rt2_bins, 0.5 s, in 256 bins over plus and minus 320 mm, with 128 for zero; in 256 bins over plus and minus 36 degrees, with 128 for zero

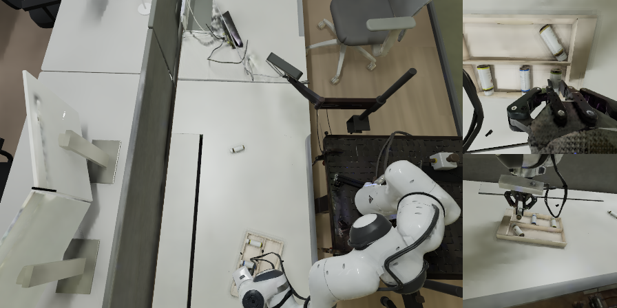R 579 349 52, 0 0 -100, 26 97 0, 23. Camera 649 151 1325, 0 -30 -95, -100 -1 0

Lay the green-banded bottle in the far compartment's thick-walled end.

0 128 128 128 128 128 128 255
